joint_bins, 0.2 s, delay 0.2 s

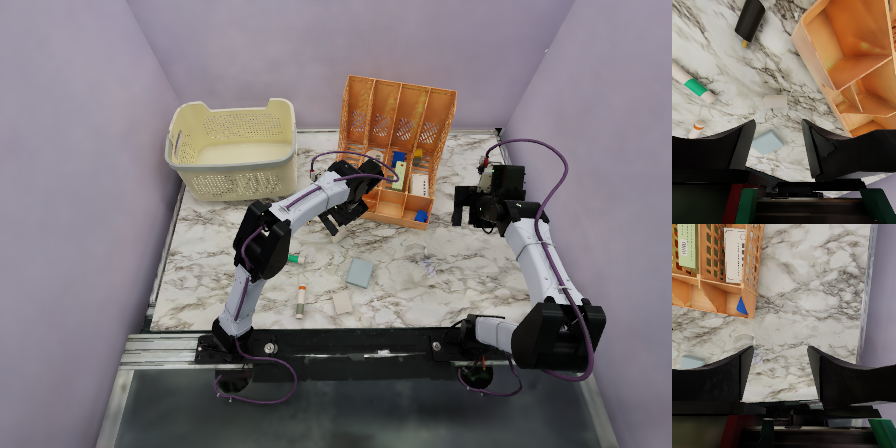R joints -5 69 56 -39 -1 -1, 302 -322 156, 62 -4 -78, -5 -100 0, 85. L joints -44 123 109 -71 -20 -83, 328 22 90, 29 20 -94, 63 -78 3, 75. Camera -173 45 944, 50 -1 -86, -1 -100 0

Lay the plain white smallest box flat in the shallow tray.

128 128 128 128 128 128 255 128 128 127 129 128 127 219
